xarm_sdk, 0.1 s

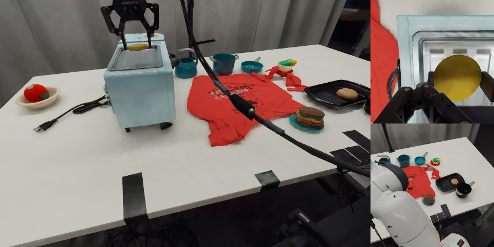R 682 303 251, -2 -1 -100, 23 97 -1, 64. Camera 137 378 391, 73 -28 -62, -38 -93 -3
arm.set_servo_cartesian([682.4, 303.0, 251.2, -179.4, -0.8, 166.8])
arm.set_gripper_position(610)

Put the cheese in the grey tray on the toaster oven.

arm.set_servo_cartesian([704.8, 308.3, 228.9, -179.8, 0.1, 166.8])
arm.set_gripper_position(518)
